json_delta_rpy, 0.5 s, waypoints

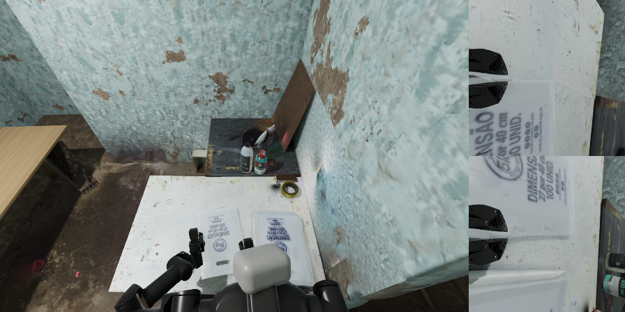R 404 5 44, 76 10 -64, 13 -99 -1, 9. L 465 285 46, 76 10 -64, 13 -99 0, 9. Camera -59 78 1353, 67 -3 -75, -5 -100 0

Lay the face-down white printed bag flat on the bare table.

{"right": {"position": {"x": 0.5, "y": 3.1, "z": -11.3}, "rotation": {"roll": -0.3, "pitch": 0.0, "yaw": 0.0}, "grip": 0.00}, "left": {"position": {"x": -1.5, "y": 3.5, "z": -12.2}, "rotation": {"roll": 0.0, "pitch": 0.1, "yaw": 0.3}, "grip": 0.00}}
